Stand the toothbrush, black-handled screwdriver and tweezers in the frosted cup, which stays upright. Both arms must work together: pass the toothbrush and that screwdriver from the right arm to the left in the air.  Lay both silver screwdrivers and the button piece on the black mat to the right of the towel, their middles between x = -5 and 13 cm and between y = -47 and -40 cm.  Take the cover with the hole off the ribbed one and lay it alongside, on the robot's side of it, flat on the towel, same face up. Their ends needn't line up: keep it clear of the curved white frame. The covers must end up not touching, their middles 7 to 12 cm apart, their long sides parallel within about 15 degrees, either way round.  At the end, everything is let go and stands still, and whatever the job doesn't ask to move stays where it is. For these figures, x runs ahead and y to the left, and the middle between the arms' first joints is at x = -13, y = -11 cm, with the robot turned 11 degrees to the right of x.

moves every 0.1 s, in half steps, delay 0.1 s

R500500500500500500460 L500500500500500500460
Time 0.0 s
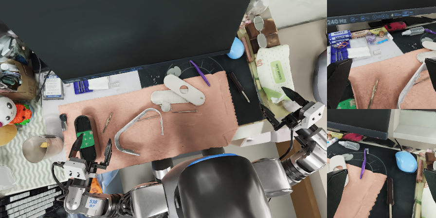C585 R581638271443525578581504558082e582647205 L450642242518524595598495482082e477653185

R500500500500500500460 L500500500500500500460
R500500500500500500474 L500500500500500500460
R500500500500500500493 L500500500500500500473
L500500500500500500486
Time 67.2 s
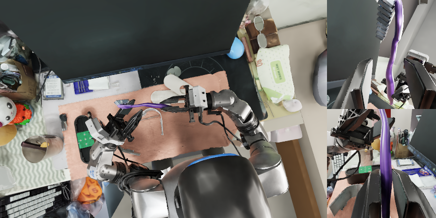C585 R498630263400499491490507599011e573649240 L487614264561463570557459429034e477657207

L508494509503492508500
L501502504
hold
hold
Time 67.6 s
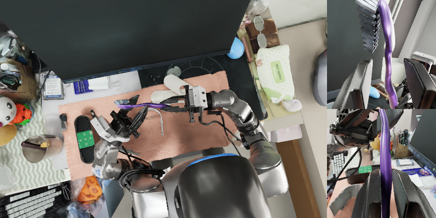C585 R498630263400499491491507599011e573649240 L488614265560464572561462430034e478658210

hold
L500500500500500500465
L498500501500500500465
L498500501500500500480
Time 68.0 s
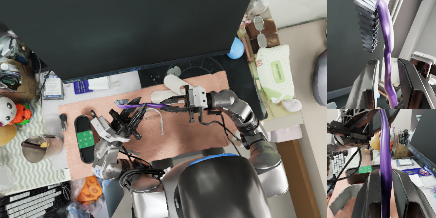C585 R498630263400499490490506599011e573649240 L488614265559464572561462430007e478658210

L500500500500500500494
L500500500500500500494
L500500500500500500494
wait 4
R501500502500500500533
R499500503500500500533
R500500500500500500523
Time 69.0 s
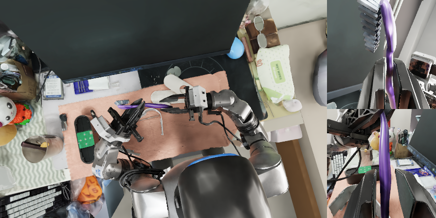C585 R498630263400499491491506599039e573649240 L488614265560464572561462430006e478658210

R500500500500500500505
hold
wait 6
R521480502
R542460505
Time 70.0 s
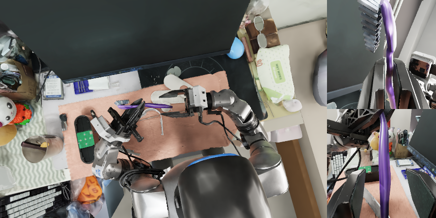C585 R498630263400500491491506599043e573649241 L488614265560464572561462430006e478658210

R536464502
R516480499
R503494498
hold
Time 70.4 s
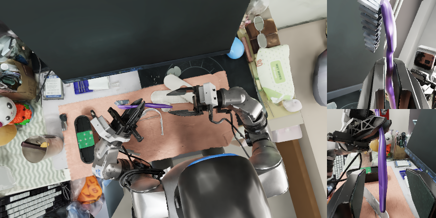C585 R503625264400499491491506599043e576647242 L488614265560464572561462430006e478658210

hold
hold
L493504505498496501494e499500498
L476512514493486505494e495498496
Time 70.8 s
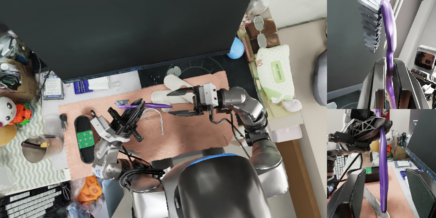C585 R503625264400499491491506599043e576647242 L488614266559464572561462430006e478658209

L446526527487470509494e488496494
L411538537479452512494e483494490
L375548540471434515494e478492486
L343554530468422520494e474490484
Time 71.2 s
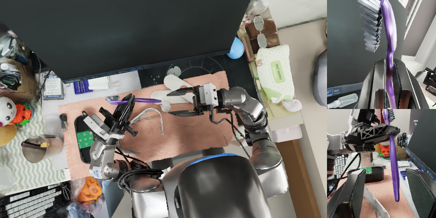C585 R503625264400499491491506599043e576647242 L475620271542477588578460452006e475657208

L317554512466412521494e471488483
L294550487465402524494e470486482
L282538456465398527494e469484480
L280524424466396528494e468482481
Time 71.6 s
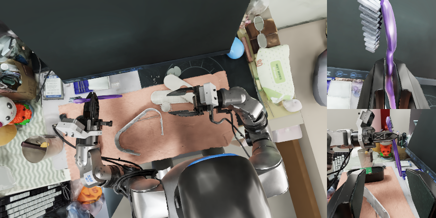C585 R503625264400499491491506599043e576647242 L447628272499498600594467501006e471655206

L286508395469396529494e468480481
L305492369472398529494e472480480
L330474352474402530494e473480482
L361464348479410526494e477480484
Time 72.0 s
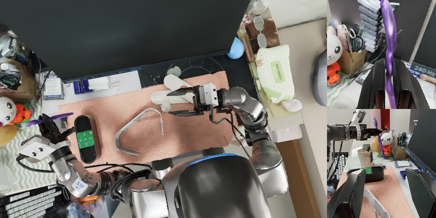C585 R503625264400499491491506599043e576647242 L408629251436511576575492565006e465651202

L390458355483420524494e480482485
L419458369486434522494e484484487
L445462395488448518494e488488489
L466472426492466513494e493492493
